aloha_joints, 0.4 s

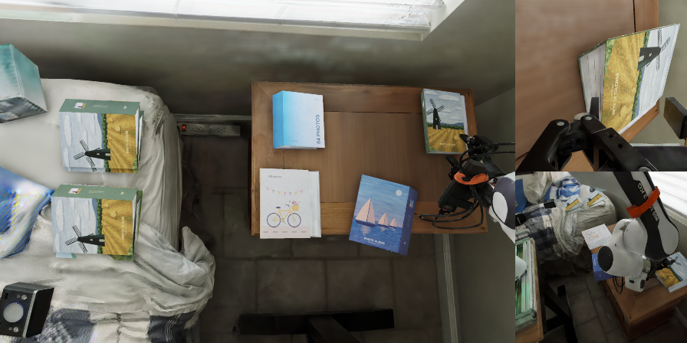R joints -25 49 -3 -107 135 151 -56, 603 -285 31, 74 -2 -68, 67 -15 73, 65. Camera 427 323 876, 15 -9 -98, -5 -100 8
[-0.444, 0.854, -0.046, -1.875, 2.355, 2.633, -0.983, 0.74]

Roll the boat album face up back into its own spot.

[-0.451, 0.834, -0.044, -1.912, 2.348, 2.608, -0.993, 0.74]
